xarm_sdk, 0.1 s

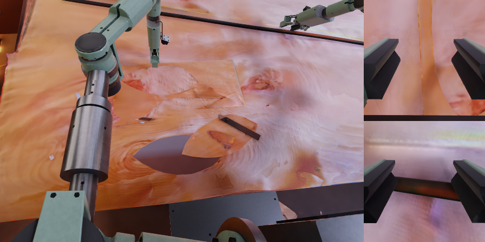R 834 -331 29, 56 20 -80, -8 -95 -29, 50. L 670 287 36, -1 2 -100, -100 2 1, 48. Camera 38 296 755, 43 -11 -89, -11 -99 6
right.set_servo_cartesian([834.2, -331.5, 29.2, -160.1, -31.2, -15.3])
right.set_gripper_position(559)
left.set_servo_cartesian([670.0, 287.0, 35.5, 179.4, 1.2, -91.3])
left.set_gripper_position(540)

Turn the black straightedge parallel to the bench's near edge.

right.set_servo_cartesian([819.6, -327.6, 26.7, -160.0, -28.1, -15.9])
right.set_gripper_position(565)
left.set_servo_cartesian([670.0, 287.1, 35.3, 179.4, 1.2, -91.4])
left.set_gripper_position(560)
